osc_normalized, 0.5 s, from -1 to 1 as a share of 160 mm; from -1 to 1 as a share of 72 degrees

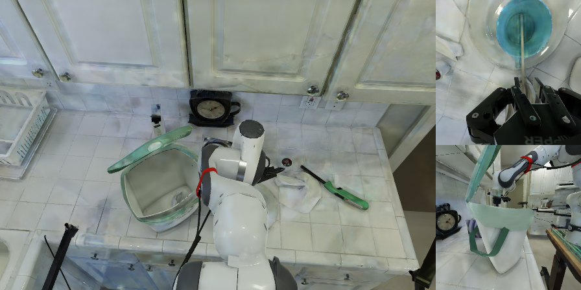R 658 68 116, 13 8 -99, -54 84 0, 32. Camera 62 32 1136, 57 10 -81, 18 -98 0

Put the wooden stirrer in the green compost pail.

[-0.001, 0.004, 0.002, 0.002, -0.002, 0.001, 0.99]
